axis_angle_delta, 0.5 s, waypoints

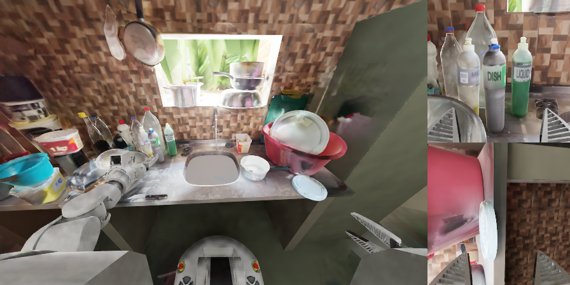R 128 -532 149, 95 17 -28, -27 -5 -96, 80. L 375 377 308, 97 12 -23, 12 -99 -1, 104. Base. Camera -117 27 678, 86 0 -50, 0 -100 0

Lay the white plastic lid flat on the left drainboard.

right gripper: 8.0
left position: 0.0 0.0 0.0; rotation: 0.92 -0.09 0.38 0.1; gripper: 10.4
base: 2.5 0.3 0.0
